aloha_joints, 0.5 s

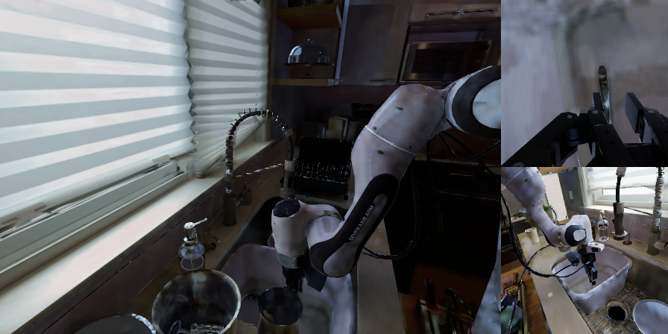R joints -21 12 16 -144 -32 148 28, 432 -59 -98, -9 -23 -97, 8 97 -23, 29. Camera 311 525 529, 42 -84 -34, -89 -45 1
[-0.361, 0.201, 0.276, -2.516, -0.560, 2.585, 0.490, 0.33]

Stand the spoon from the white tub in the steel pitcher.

[-0.302, 0.422, 0.199, -2.392, -0.750, 2.619, 0.523, 0.33]
